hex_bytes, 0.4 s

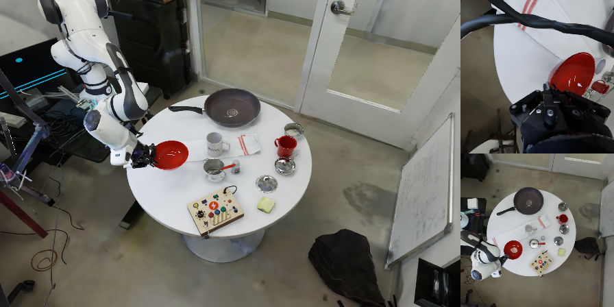R -313 917 733, 37 91 19, 72 -41 55, 4. Camera 1061, 0 76 65, 100 0 0

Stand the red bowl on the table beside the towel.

8476719D97F8803807FFF
